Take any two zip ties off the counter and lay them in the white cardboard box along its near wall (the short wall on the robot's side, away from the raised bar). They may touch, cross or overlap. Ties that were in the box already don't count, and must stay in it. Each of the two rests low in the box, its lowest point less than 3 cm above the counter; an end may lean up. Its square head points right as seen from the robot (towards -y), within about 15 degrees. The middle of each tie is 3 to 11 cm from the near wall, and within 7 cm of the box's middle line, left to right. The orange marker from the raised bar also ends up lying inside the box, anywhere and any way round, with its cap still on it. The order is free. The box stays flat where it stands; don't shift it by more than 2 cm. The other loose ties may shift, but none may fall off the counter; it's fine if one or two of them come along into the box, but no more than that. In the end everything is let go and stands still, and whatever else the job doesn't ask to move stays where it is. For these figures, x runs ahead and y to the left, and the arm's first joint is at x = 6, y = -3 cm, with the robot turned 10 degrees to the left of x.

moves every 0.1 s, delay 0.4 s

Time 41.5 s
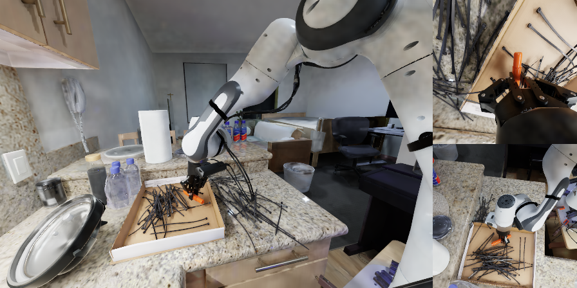C514 R476598391484599501432489427022e561466329

R495503511500498501513
R495503511
R494503511
R495503508
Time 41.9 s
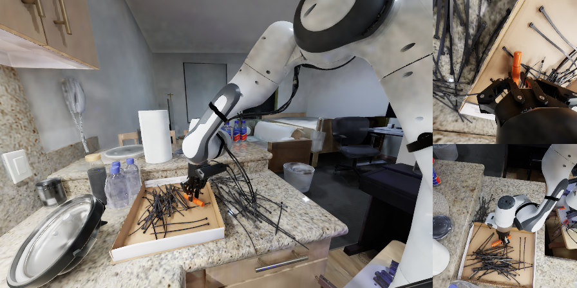C514 R476598391484599501433490427037e561466330

R496502505
R497501501
R499500499
R500499498
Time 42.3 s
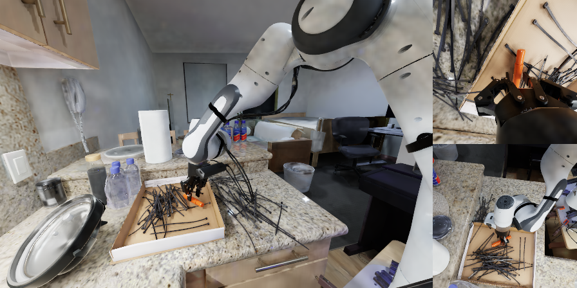C514 R476598394483599502434490426042e560467331

R501498497
R501498497
R501498497
R501498497
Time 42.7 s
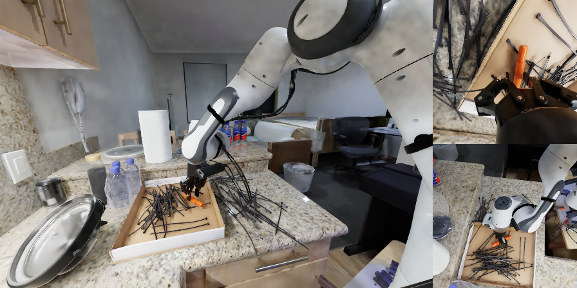C514 R475599395483599502434490425042e560468332

R501498497
R501498497
R501498498
R502498499
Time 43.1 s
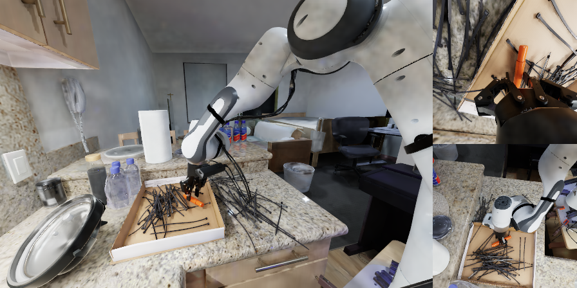C514 R475599395483598501434489426042e560468332

R502498499
R501498499
hold
hold
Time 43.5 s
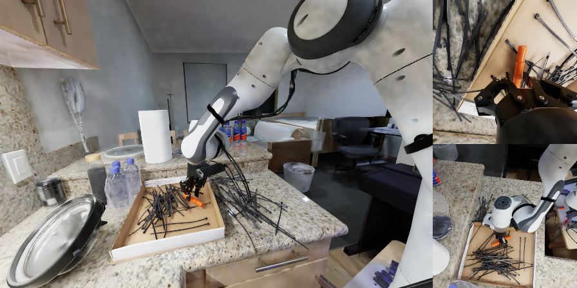C514 R475599394483598501434489426042e560468332

hold
hold
R502489499
R503476499
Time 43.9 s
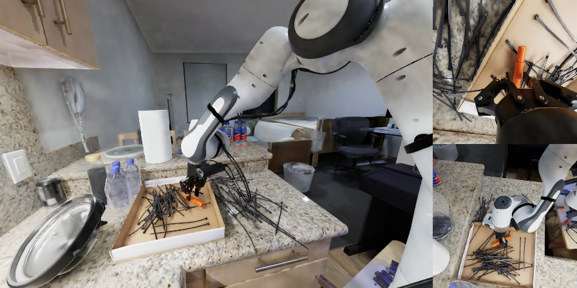C514 R475599394483599501434489426042e560467331

R505458499
R506444499
R507438499
R508437498
R508447498
R507456498
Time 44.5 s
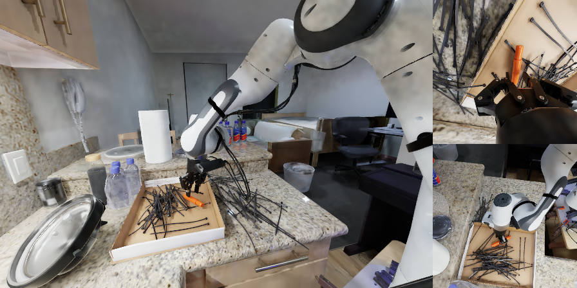C514 R475590394483599500434489426042e563464328

R504475499
R502489500
hold
R500504501
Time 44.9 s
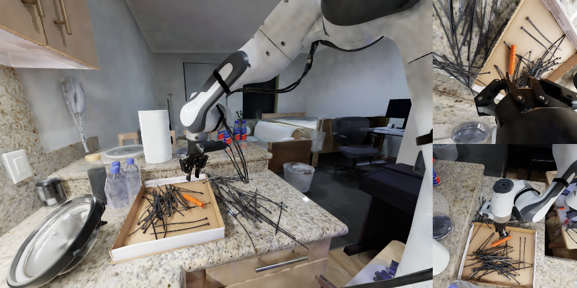C514 R477572394483599501434489426042e568458322

R500504502
R500504502
R499504502
R499503501
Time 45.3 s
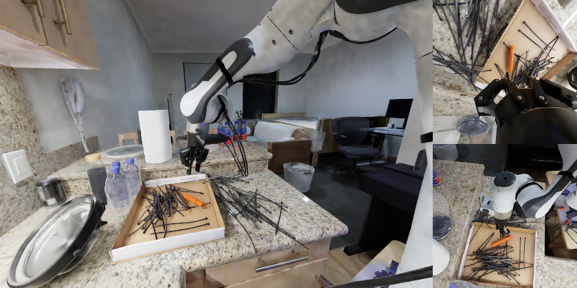C514 R478568393483599501434489426042e570456320

R498502501
R498501501
R498500502
R498499502
R498499502
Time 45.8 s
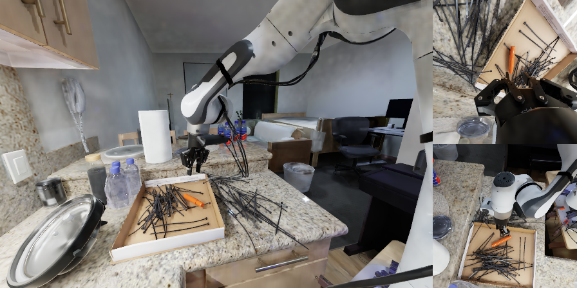C514 R478569393483599500434489426042e570457320

R498499502
R498500501
R499500501
hold
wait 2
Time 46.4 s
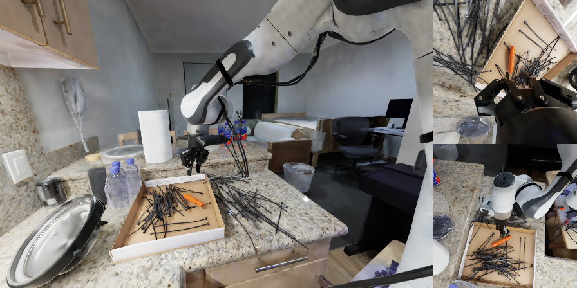C514 R478569394483599501434489426042e570457320

hold
hold
hold
hold
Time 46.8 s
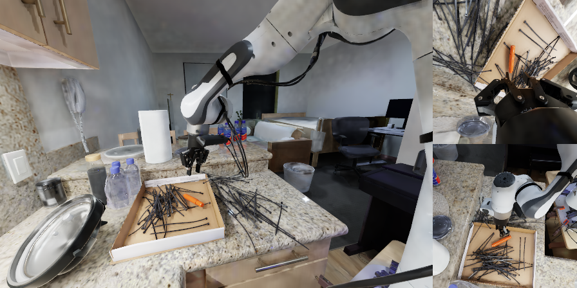C514 R477569394483599501434489426042e570457320

hold
hold
hold
hold
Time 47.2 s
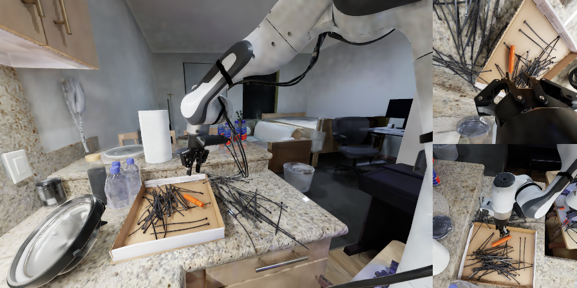C514 R477569394483599501434489426042e570457320

hold
hold
hold
hold
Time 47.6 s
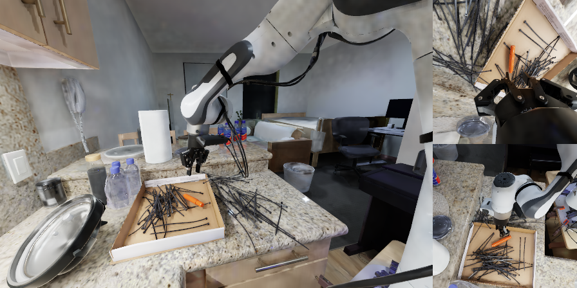C514 R477569394483599501434489426042e570457320

done
